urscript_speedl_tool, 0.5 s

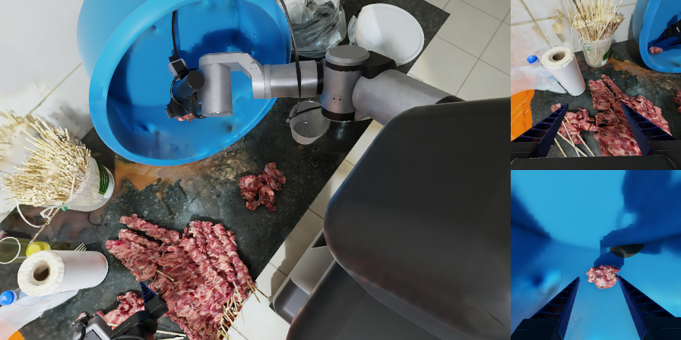R -218 785 422, -50 81 32, 79 26 56, 75. L -290 667 -90, -51 58 63, 80 4 60, 103. Camera 874, -1 96 28, 100 1 0

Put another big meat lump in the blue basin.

speedl(in_tool([-0.074, -0.011, -0.046, 0.01, -0.19, -0.08]), a=5) # right
rq_move(66) # right
speedl(in_tool([0.000, 0.000, 0.000, 0.00, 0.00, 0.00]), a=5) # left
rq_move(0) # left
